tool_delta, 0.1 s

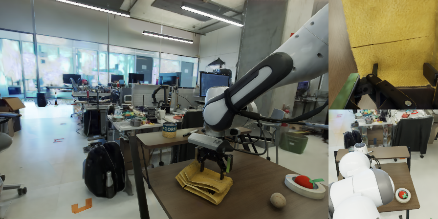R 208 357 582, 3 100 -1, -77 3 64, 78. Camera 371, 1 17 98, 100 -5 0

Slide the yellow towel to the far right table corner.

R457484498497502497499
